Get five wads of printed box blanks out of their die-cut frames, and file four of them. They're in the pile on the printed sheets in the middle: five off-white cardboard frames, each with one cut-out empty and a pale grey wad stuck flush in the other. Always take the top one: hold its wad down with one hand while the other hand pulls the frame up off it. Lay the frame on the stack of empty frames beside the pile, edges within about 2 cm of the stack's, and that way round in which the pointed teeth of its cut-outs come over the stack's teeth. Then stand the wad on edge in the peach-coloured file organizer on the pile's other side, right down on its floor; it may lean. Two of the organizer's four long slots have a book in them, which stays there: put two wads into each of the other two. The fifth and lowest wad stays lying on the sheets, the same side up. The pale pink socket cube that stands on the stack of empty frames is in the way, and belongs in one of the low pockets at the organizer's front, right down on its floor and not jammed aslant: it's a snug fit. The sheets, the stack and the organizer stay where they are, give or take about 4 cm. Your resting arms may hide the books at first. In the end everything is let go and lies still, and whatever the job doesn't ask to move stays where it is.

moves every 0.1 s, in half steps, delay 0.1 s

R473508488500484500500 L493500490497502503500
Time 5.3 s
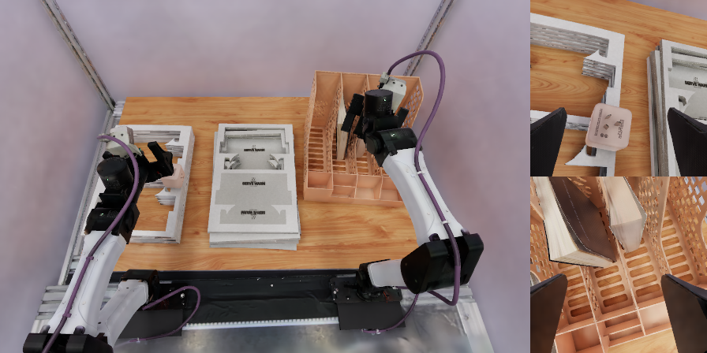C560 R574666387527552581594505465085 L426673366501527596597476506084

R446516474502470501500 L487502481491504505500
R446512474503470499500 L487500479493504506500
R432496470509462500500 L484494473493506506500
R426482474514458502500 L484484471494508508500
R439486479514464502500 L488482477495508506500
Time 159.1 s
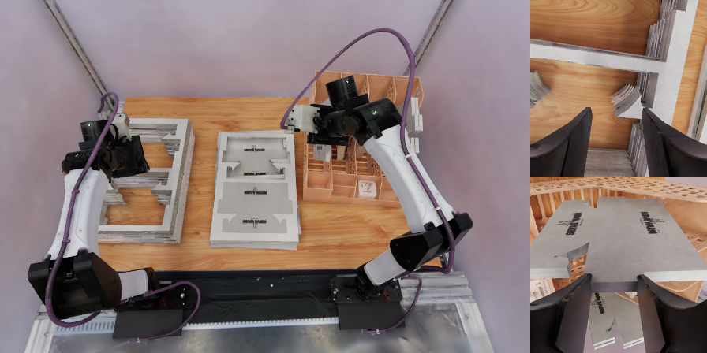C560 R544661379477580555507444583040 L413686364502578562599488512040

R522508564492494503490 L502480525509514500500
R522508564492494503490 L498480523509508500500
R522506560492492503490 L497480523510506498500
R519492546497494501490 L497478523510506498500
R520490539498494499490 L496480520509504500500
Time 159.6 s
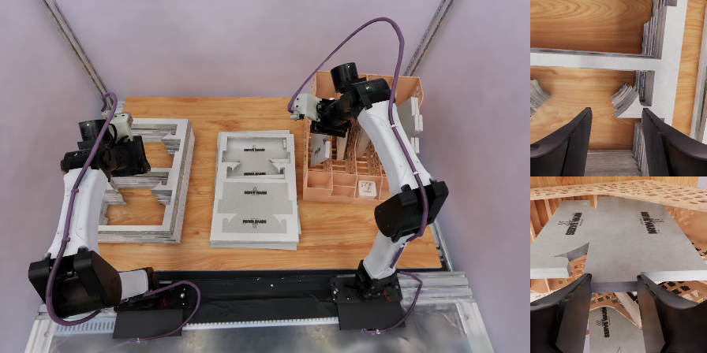C560 R547672390472587540509461591040 L414686365506578563599488505040

R519488530498494499490 L497486516507502499500
R518484528500494500490 L500494511
R518482523 L499496508
R518484519503496497490 L497496507
R515488520502496495490 L498498505
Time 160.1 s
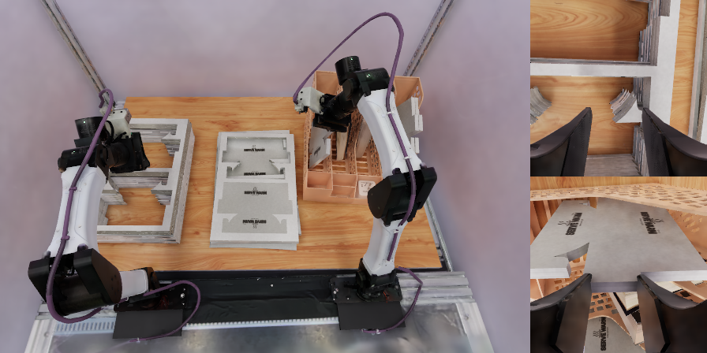C560 R548675395468589533509468594040 L414684367508576565599487503040

R514492522502496496490
R517496521500496496490
R517500521500496496490
R516504523500496496490
R515506520501496494490
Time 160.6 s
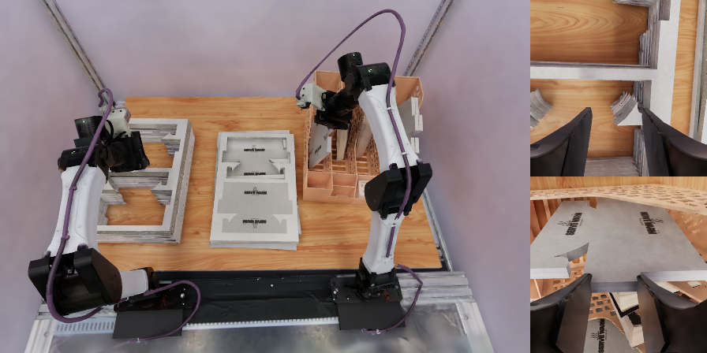C560 R549675397466589530509471595040 L413684367508575565599487503040

R512506516501496494490
R511506516501496492490
R511506516503496493490
R511506514503496493490
R511506514503496493490
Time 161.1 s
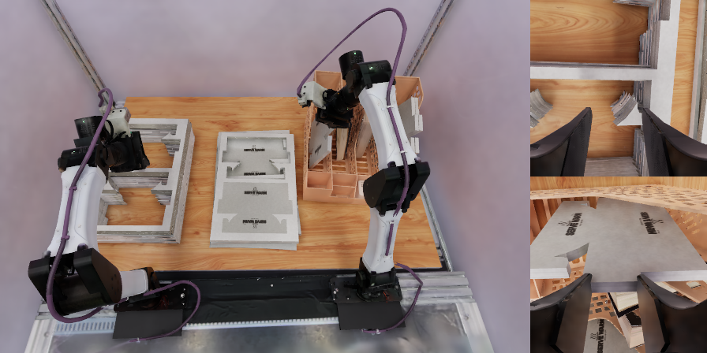C560 R550675398466589529509472596040 L413684367508575565599487503040

R511506514503496493490
R511506514503498493490
R510506511503500493490
R510506511502500495490
R510506511502502495490
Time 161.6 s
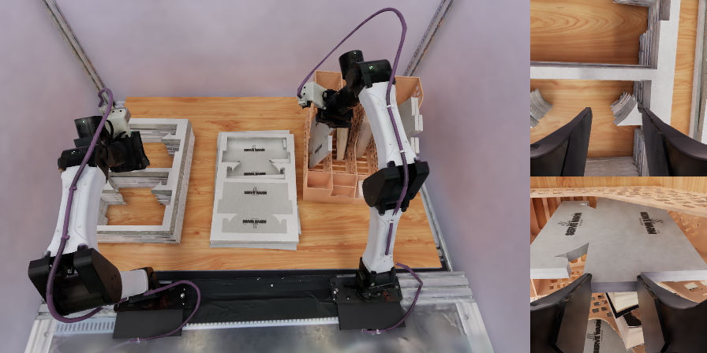C560 R550675398466589529507472596040 L413684367508575565599487503040

R509506510
R507506510
R507506510
R507506510
R507506510
R507506510
R507504510
R507504510
R507506510
R505506509
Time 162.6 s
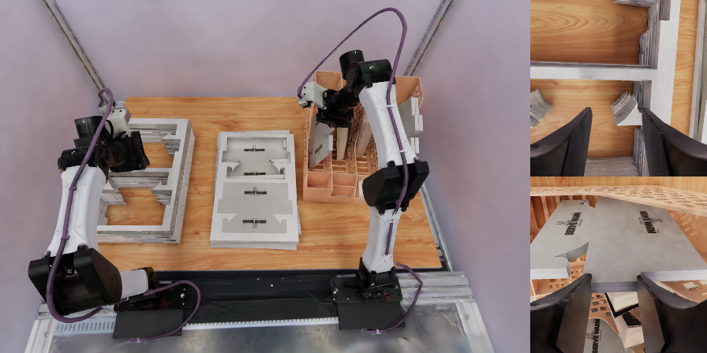C560 R550675398466589529506472596040 L413684367508575565599487503040

R505506509
R505506509
R507496510
R510486511502504496490
R514486513502508496490
R519486511502510496490
R518490504502510496490
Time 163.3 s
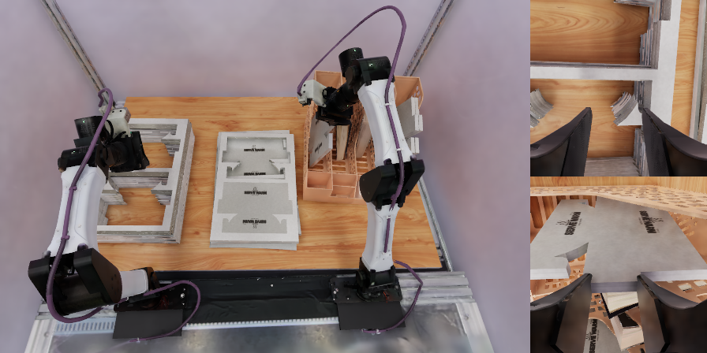C560 R550675400466590528507472596040 L413684367508575565599487503040

R517494501502508496490
R516498498502508496490
R514504498502508496490
R514502498502508496490
R512502499502508496490
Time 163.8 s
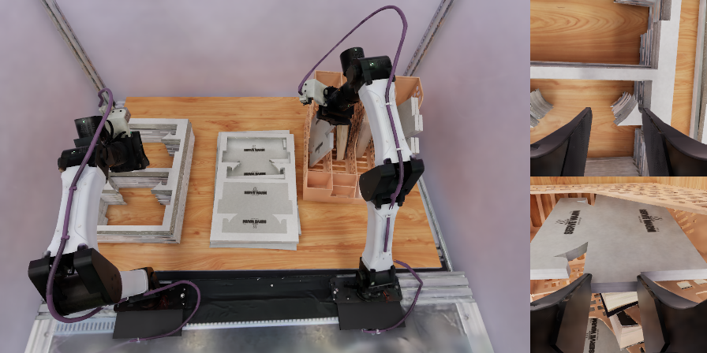C560 R551675400466590528507473596040 L413684367508575565599487503040

R511502500502508496490
R511502500502508496490
R511502500502508496490
R511502500502508496490
R509502500502508496490
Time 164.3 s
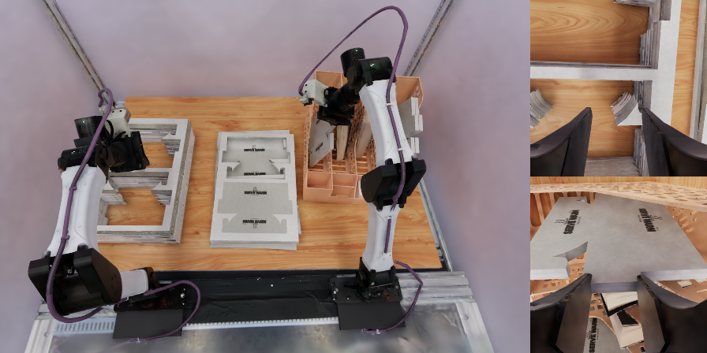C560 R551675400467590529507472596040 L413684367508575565599487503040

R509502500502506496490
R509502500500506496490
R509502500500506496490
R509502500500506496490
R509500500499506497490
R507500499499506497490
R507500499499506497490
R507500499499506497490
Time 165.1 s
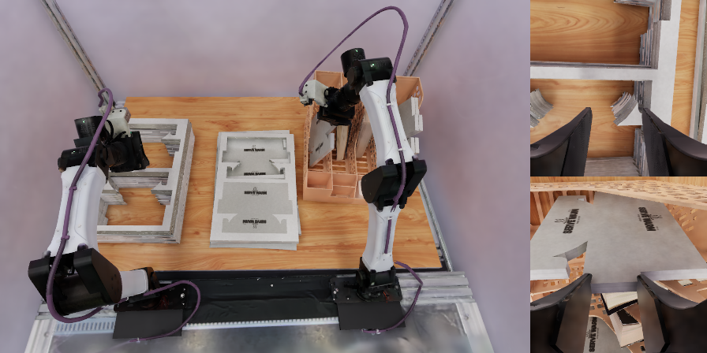C560 R552675400467590529508472596040 L413684367508575565599487503040

R506500501
R504500500
R504500500
R504500500
hold
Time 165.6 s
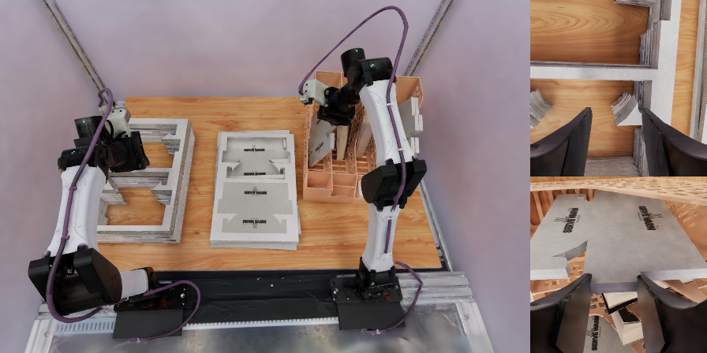C560 R552676400468590530510472595040 L413684367508575565599487503040

hold
hold
hold
R501500498500500500528 L522504499499514502505
R501500498500500500528 L544506500501526503505
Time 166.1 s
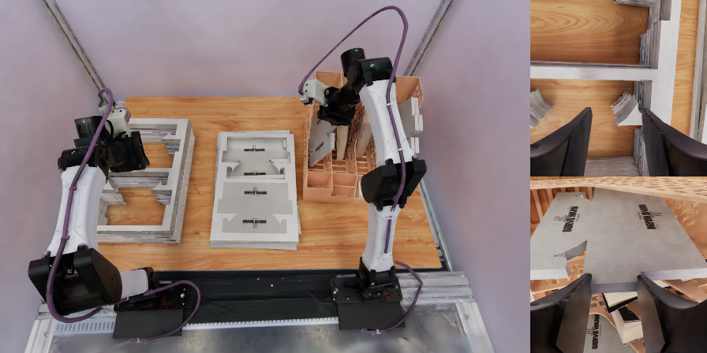C560 R553676400470590530510472595042 L413684367508575565599487503040

R497472481515498500524 L562508499501538503508
R491442452526496505500 L572510499500546504505
R490432443526496505500 L560512498501540503500
R479414429532500508500 L563514497501542503505
R460408436540504509500 L565516496499544502505
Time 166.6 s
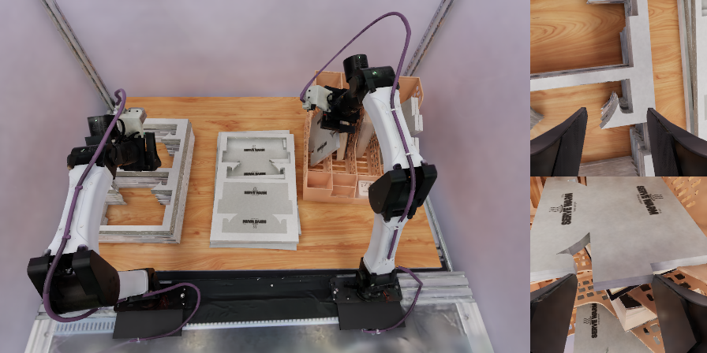C560 R557675399476589538511463592067 L422684368516575564599489487049

R443444431527516512500 L577518495499550502508
R438458437519528517500 L583520495499554502505
R439478451507540523495 L583518495501554503508
R445504456497550527495 L583514495501554503505
R447520452490554528493 L583512495502554501508
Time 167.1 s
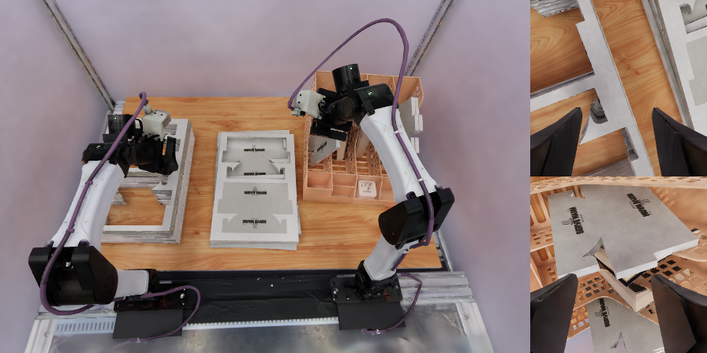C560 R548669390479583552521452585065 L434687368530576558592491463059

R447520448488556527500 L582510497504556502505
R447518446488558527495 L581504499504556502508
R447520446487558529500 L581500499506556501505
R449530447483558528495 L584500498504556500508
R449538447482558527500 L583502495504556500505
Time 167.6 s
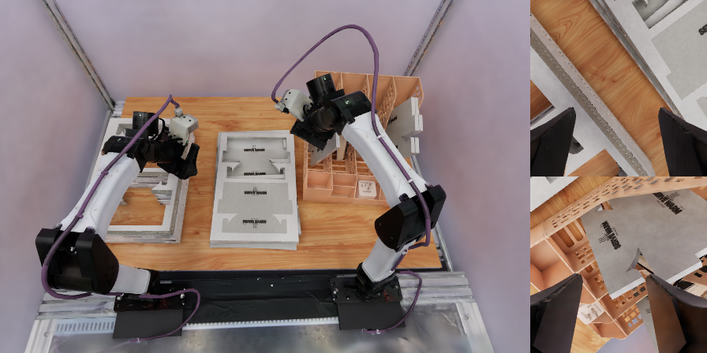C560 R539673384487584553551459576058 L448689368543577546578493438069

R450544449480558526495 L584502494504556500508
R453548448480558526500 L583504491504556500505
R459550453479558523500 L581506490503556499508
R467552457479558523500 L581508490503556499505
R470556465479558523500 L581514490503556499506
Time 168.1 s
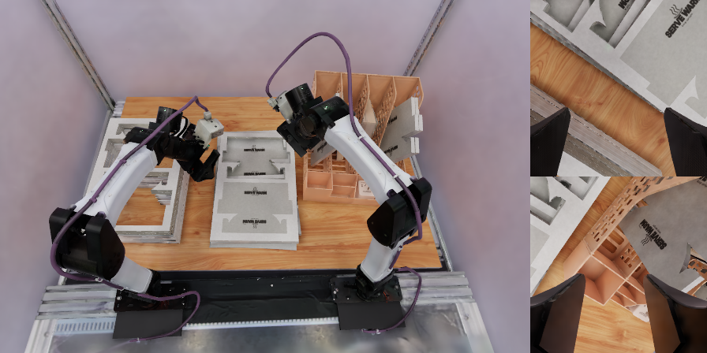C560 R531681381493586551577472558054 L462691368553578533558495418080

R474558469477558523500 L582518488503556497500
R476562474477558523500 L583524486502556496500
R478564481479556523500 L583528486502556496500
R479560484479554522500 L578532487502554495500
R482550486482548521500 L570530485502548495500
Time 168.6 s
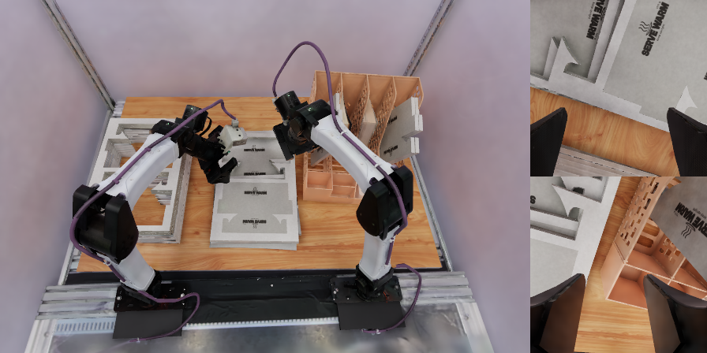C560 R527693380500590543594485532054 L475697368559579517532497405083

R484540486485542519500 L559524485502542495500
R489522484489530515500 L542510488503532493500
R491516485491526516500 L538504488503528493500
R490514483490520513500 L534504487501526492500
R490518483490520513500 L536504488501524494500
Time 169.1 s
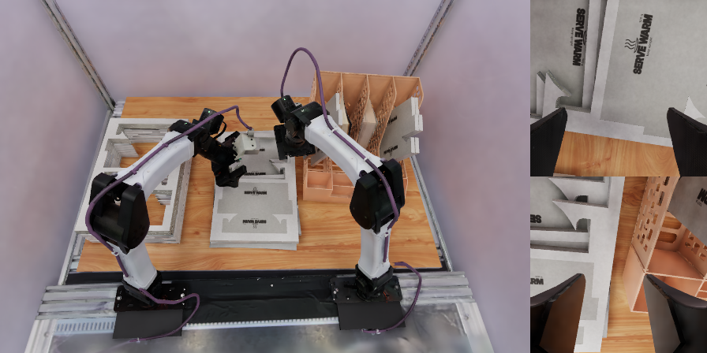C560 R525699382503592539599492512054 L482702368560579508516498401083

R491520481488518512500 L537508486499524493500
R491518481488516512500 L533508484498522495500
R492516479488514512500 L531506483497522492500
R490516478486514511500 L531506483497522492500
R491516476486512511500 L529504484497520492500
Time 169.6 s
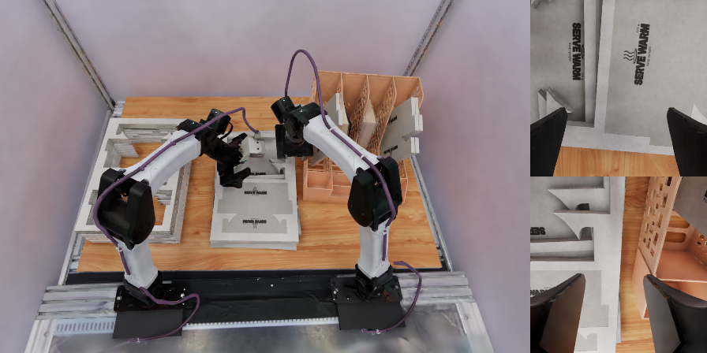C560 R525702383504593538600495503054 L486704368560580504508500400083

R492510474487508510500 L525502483496516494500
R492502474490504509500 L519498482496514494500
R492498474491502509500 L517494481496512494500
R492496474491502509500 L514494482496510494500
R492498474491502509500 L514496482496510494500
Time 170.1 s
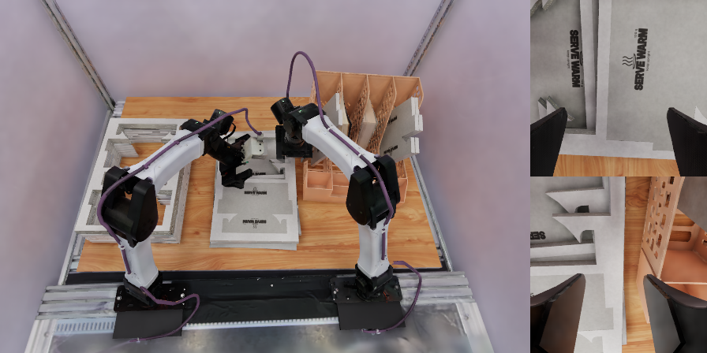C560 R524705383504593536600496499054 L487705368561579502504500400083

R495496476492502508500 L513496486496510494500
R498494479494500504500 L509498489498506495500
R500488485 L505498494
R502486490
R503484493
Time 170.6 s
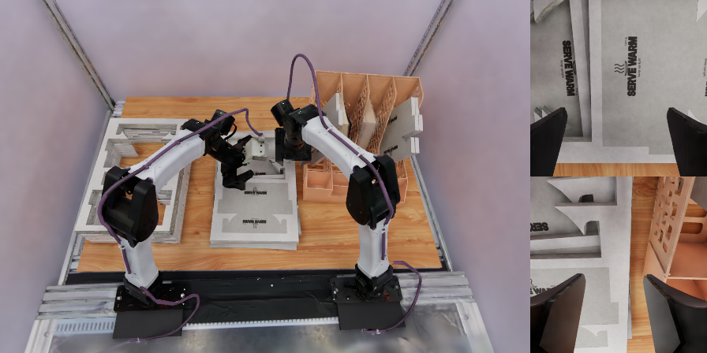C560 R523706380502595532600499498054 L489704366563578499500498400083

R502486496
R500488500
R499494502
hold
hold
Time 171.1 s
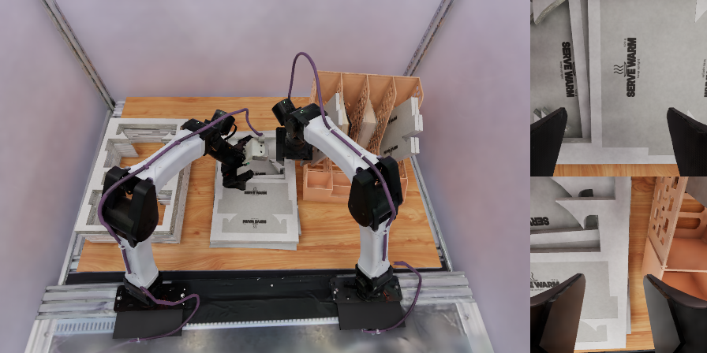C560 R524704380501595532600499499054 L489704366563577498500498400083

hold
hold
L500498504
L500496504
L500496504
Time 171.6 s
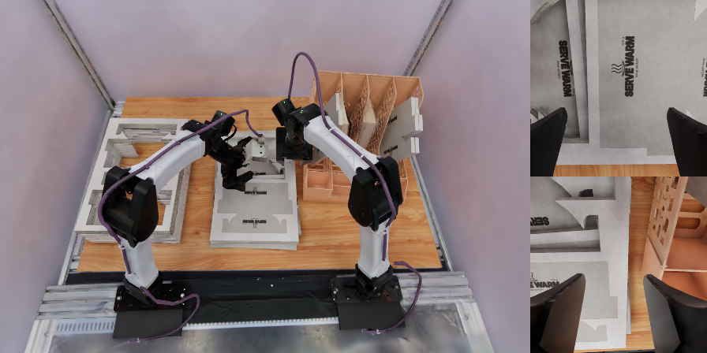C560 R524704380501595532600499499054 L489705366563578498500498400083

L499496502
L499498502
hold
R501532503500500500493 L500528500
R501558503500500500493 L502554501
R499576502500500500494 L503568499
R497574503 L505566504
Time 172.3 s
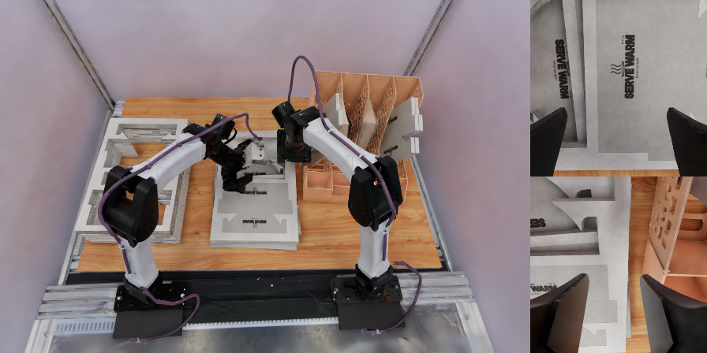C560 R524708379502595531600499499047 L489709365563578498500497400083

R492560512 L507558510
R492554514505500502500 L506556511
R493542510 L504546511
R494540508 L503544508
R498540505 L500540504
